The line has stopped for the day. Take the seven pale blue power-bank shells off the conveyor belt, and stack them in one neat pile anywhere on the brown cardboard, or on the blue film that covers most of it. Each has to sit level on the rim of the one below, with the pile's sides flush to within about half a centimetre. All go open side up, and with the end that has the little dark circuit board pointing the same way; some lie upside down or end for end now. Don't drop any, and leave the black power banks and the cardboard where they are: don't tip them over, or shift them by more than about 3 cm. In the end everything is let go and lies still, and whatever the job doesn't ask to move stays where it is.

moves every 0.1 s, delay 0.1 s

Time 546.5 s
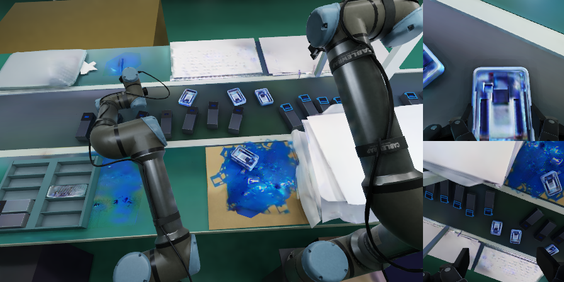C555 R588625421501595533409514461088 L384762505479591536587501550074

L500502499
hold
L501488499500504500490
L504461494500512500490
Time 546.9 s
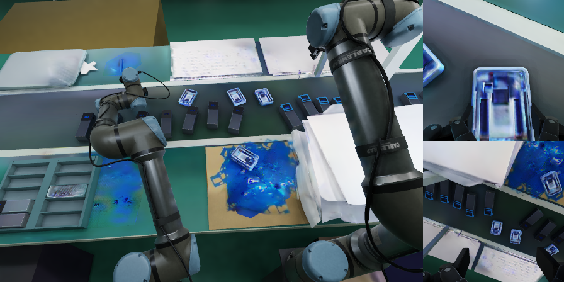C555 R588625421501595533409514461088 L384762505479591536587501550074

L507436489500519500490
L507436489500518500490
L504464494500510500490
L501488498
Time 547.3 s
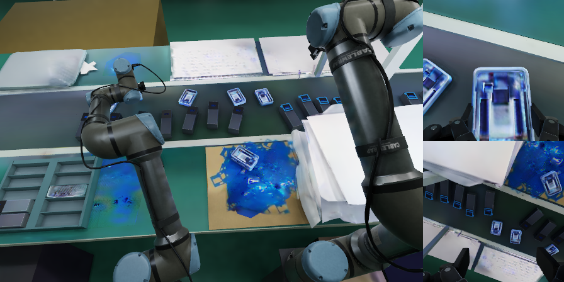C555 R588625421501595533409514461088 L386745502486591539595501532074

hold
hold
L500498500
L500498500
L500498500
L500498500
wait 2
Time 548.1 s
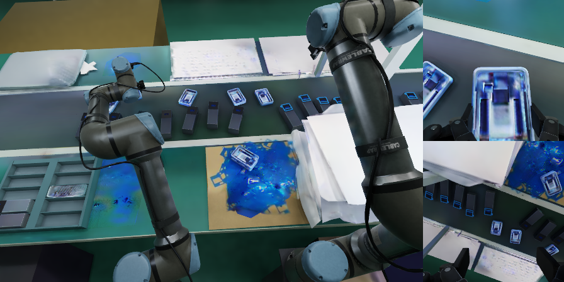C555 R588625421501595533409514461088 L387743501487591539595501531074

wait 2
L503500500500501500490
L511500498499504500490
L524501496498509501490
L539501493497515501490
L551501490496519501490
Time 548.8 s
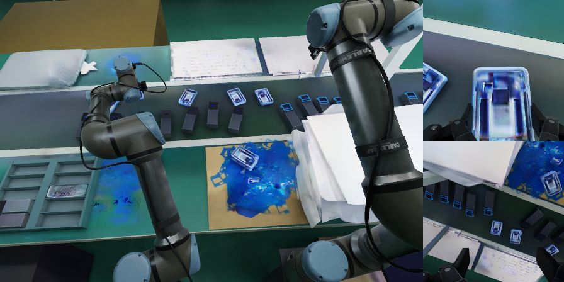C555 R588625421501595533409514461088 L391743501489591539597501525074

L561501485495524501490
L571501481495527502490
L578501475495531502490
L584500470495534501490
